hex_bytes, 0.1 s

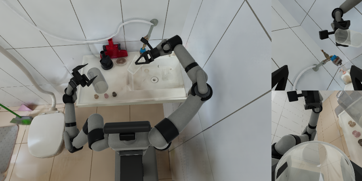R -8 688 549, -89 31 -32, 3 76 65, 65. L -273 694 498, 85 -44 29, 52 66 -54, 80. Camera 1028, -2 88 47, 100 2 0

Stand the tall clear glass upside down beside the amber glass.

8BD77A8EB9408647E0BA381F7E287E80587784E174
